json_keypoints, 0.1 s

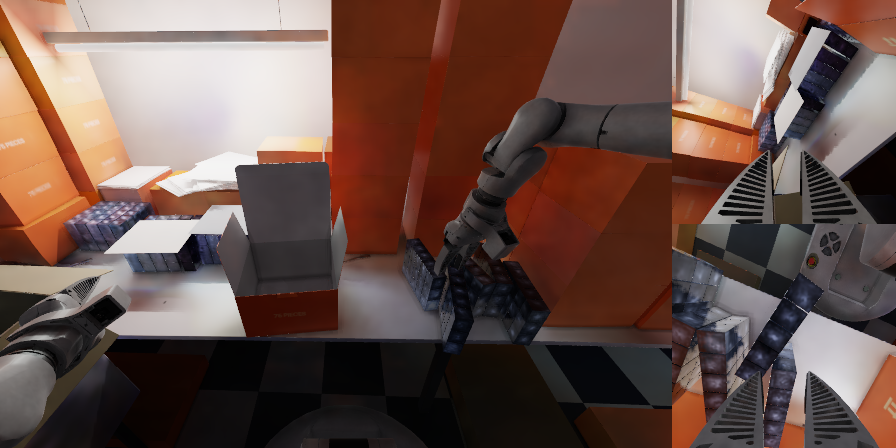R 430 -276 195, 20 8 -98, -35 94 0, 56. L 270 503 283, 85 41 -34, -14 -44 -88, 36. Base. Head 0 33. Camera -117 25 694, 84 0 -55, 0 -100 -1
{"right": {"points": [406.5, -284.8, 312.0, 443.3, -311.3, 194.6, 416.5, -239.9, 194.8]}, "left": {"points": [168.9, 454.3, 324.3, 266.5, 491.0, 258.8, 274.4, 515.7, 308.0]}, "base": [0.0, 0.0, 0.000], "head": [0.000, 0.576]}

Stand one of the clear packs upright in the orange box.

{"right": {"points": [406.4, -284.7, 312.0, 443.1, -311.0, 194.6, 416.4, -240.2, 194.8]}, "left": {"points": [169.1, 454.5, 324.2, 266.7, 490.9, 258.3, 274.7, 516.1, 308.1]}, "base": [8.1, 5.7, -0.010]}
